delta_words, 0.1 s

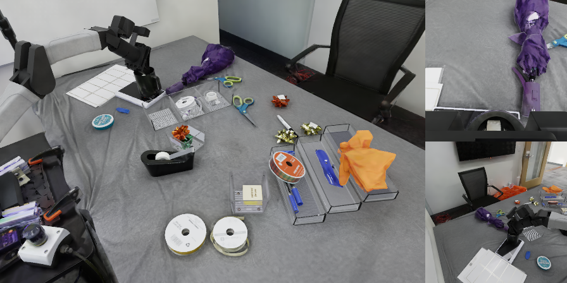R -301 519 1002, 37 70 61, 85 0 -52, 25. Camera 624, -4 67 74, 100 6 0

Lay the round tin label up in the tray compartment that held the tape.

R left 1 up 3 near 1 tipaway 0 open 1
